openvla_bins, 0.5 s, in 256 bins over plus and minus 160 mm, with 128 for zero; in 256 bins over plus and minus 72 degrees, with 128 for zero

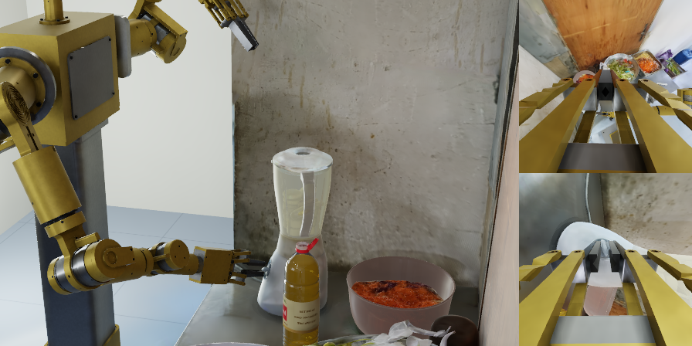R -3 244 2035, 64 13 76, 18 -98 1, 14. L -22 -288 1751, 55 82 -18, -64 27 -72, 0. Camera 1060, 0 -94 -35

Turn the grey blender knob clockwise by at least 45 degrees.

115 124 121 128 128 129 124 128 128 128 128 128 128 0
